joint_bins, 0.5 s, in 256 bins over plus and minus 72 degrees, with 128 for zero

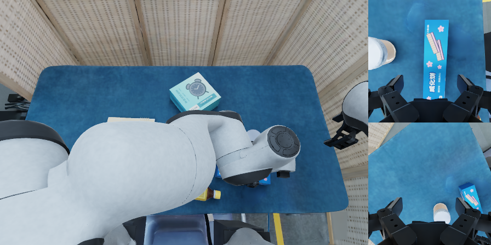R joints -15 -21 -13 -142 -5 122 50, 375 -451 278, 0 0 -100, -87 49 0, 85. L joints -15 17 -44 -130 16 146 -20, 279 -232 131, 1 -10 -100, -100 8 -1, 85. Camera 154 5 838, 37 0 -93, 5 -100 2

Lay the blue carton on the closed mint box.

128 128 128 128 128 128 128 255 122 131 131 132 132 121 124 254
